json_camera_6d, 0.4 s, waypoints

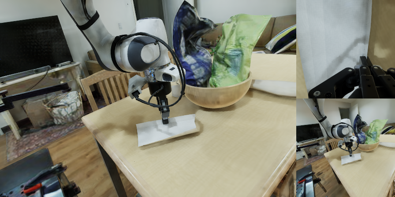R 63 81 625, 17 89 43, -8 -42 90, 2. Camera 385, -17 -89 -43
{"arm": {"position": [0.063, 0.081, 0.625], "rotation": [-0.982, 0.188, 0.004, -0.076, -0.419, 0.905], "gripper": 0.002}}

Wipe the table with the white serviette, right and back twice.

{"arm": {"position": [0.063, 0.082, 0.624], "rotation": [-0.983, 0.184, 0.007, -0.073, -0.420, 0.904], "gripper": 0.042}}
